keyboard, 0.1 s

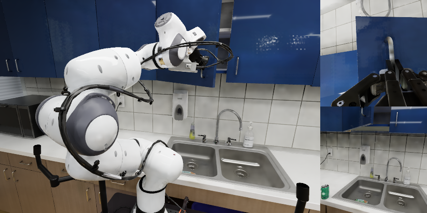R 207 21 848, 57 48 66, -75 -2 66, 8. Camera 878, 0 25 97, 100 0 0

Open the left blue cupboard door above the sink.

> a25 s10 e2 x8
